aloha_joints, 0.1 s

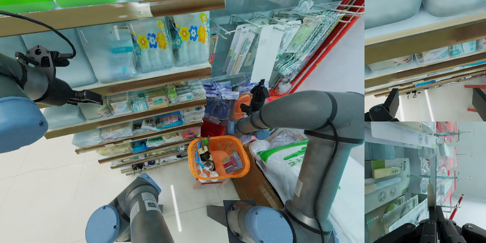R joints -95 -136 -112 -47 -99 107, 640 -437 1163, 42 10 90, -87 -23 43, 3. L joints -44 -54 -110 -84 71 40, 373 349 1285, 48 2 -87, 3 -100 -1, 88. Camera 69 0 1617, 55 2 -83, 1 -100 -2
[-0.769, -0.934, -1.929, -1.466, 1.235, 0.697, 1.00, -1.663, -2.366, -1.961, -0.812, -1.719, 1.875, 0.03]

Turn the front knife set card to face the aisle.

[-0.769, -0.934, -1.929, -1.466, 1.235, 0.697, 1.00, -1.664, -2.369, -1.956, -0.802, -1.723, 1.876, 0.00]
